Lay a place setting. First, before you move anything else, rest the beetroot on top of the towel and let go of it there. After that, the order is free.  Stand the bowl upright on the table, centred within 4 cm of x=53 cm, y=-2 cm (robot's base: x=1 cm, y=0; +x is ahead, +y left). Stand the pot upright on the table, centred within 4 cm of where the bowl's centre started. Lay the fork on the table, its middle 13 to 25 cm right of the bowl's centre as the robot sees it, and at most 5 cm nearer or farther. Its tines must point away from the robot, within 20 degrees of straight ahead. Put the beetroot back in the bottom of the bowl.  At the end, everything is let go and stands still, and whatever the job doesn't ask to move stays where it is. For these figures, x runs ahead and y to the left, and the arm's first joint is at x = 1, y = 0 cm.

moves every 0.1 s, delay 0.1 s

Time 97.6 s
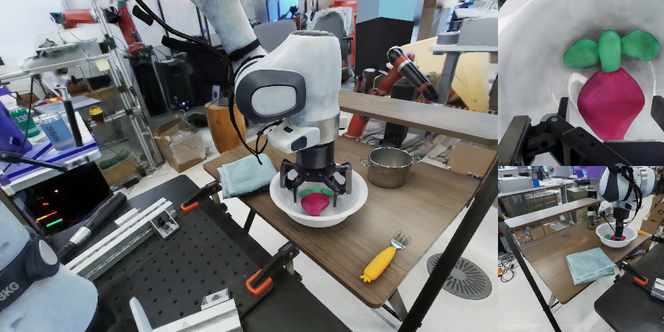C533 R524602355500600500595500467082e455446339

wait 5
R499489500
R499478500
R499456499
R497436499
R487423496
R477417493500502503500
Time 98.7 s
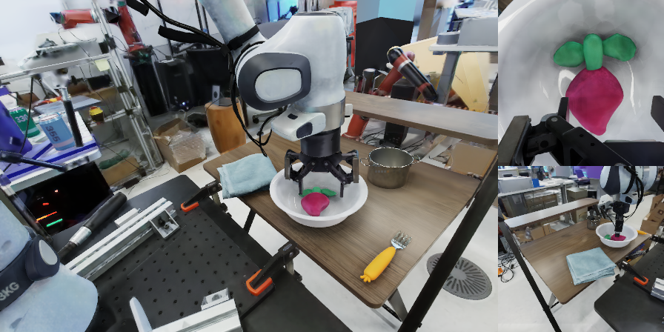C533 R528593356503600500595497469082e452442337

R466418487500502504500
R459422483500502504500
R459436483501503505505
R460450485502503505505
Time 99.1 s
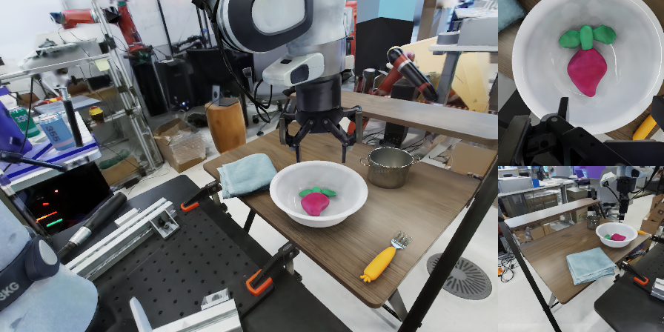C533 R526571354504600498595496469082e441430324

R467469489502503505500
R474484492501502504500
R480494494499502503500
R484499494498502502500
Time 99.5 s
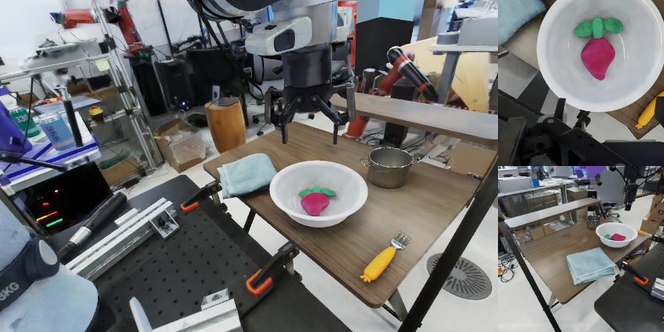C533 R521561352502600502595499469087e437423309

R486500495497502502500
R488499495498502502500
R490498496499502502500
R494497497
